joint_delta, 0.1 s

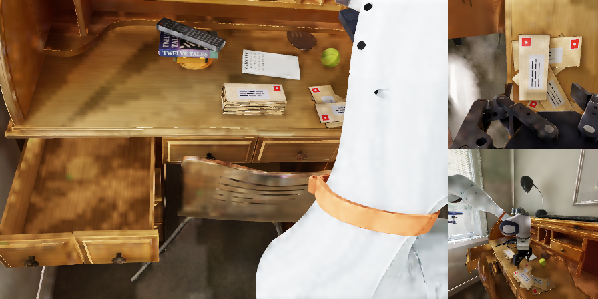R joints -11 36 -30 -104 25 134 46, 516 -404 117, 3 0 -100, 98 -20 3, 88. Camera -70 233 713, 58 -29 -76, -32 -94 11

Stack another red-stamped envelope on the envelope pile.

R490503501506504497490501
